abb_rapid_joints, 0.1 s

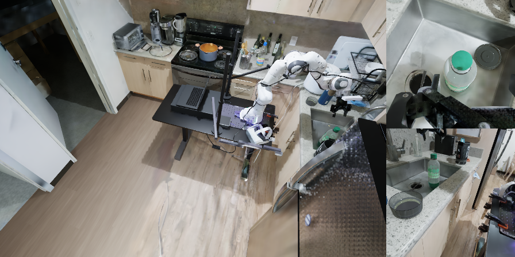R joints 11 9 -4 -115 -44 125 -79, 623 -41 184, 22 -54 -81, -93 -36 -1, 88. Camera -202 -1420 1326, -19 61 -77, 95 30 0
MoveAbsJ [11.2,8.9,-4.2,-115.4,-43.7,125.2,-79.4], vmax, fine, tool0;
g_MoveTo 87.6;

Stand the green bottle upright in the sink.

MoveAbsJ [11.4,9.4,-4.1,-114.7,-42.5,124.4,-79.6], vmax, fine, tool0;
g_MoveTo 87.8;
